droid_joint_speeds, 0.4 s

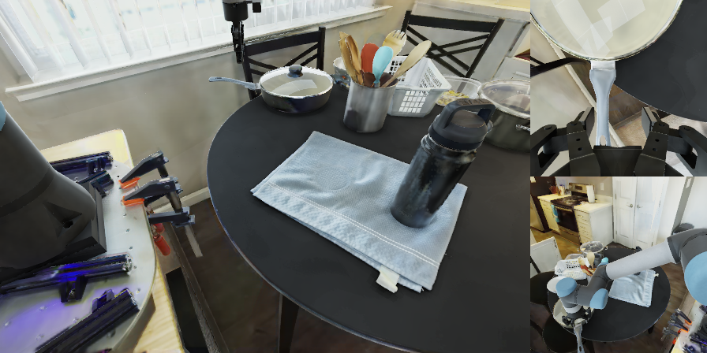R joints -151 -50 82 -123 -90 56, 556 456 183, 1 0 -100, -46 -89 -1, 53. Camera 206 -389 484, 32 65 -69, 88 -48 -4

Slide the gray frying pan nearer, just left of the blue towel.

[0.03, 0.04, -0.06, 0.03, -0.01, 0.03, 0.35]
